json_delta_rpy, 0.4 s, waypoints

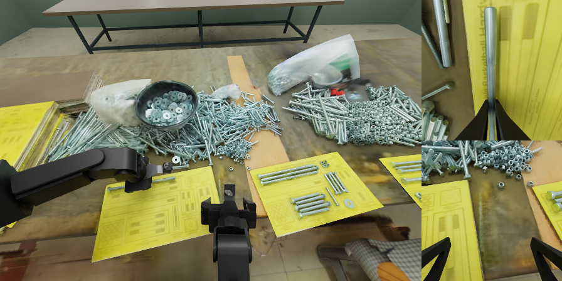R 435 -249 54, 76 -3 -64, -2 -100 2, 99. L 508 22 30, 12 1 -99, -97 -19 -12, 8. Camera 287 -205 557, 60 1 -80, 0 -100 -1

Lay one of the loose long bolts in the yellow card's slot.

{"left": {"position": {"x": -5.4, "y": 1.8, "z": -6.0}, "rotation": {"roll": -0.3, "pitch": 0.8, "yaw": 0.2}, "grip": 0.00}}
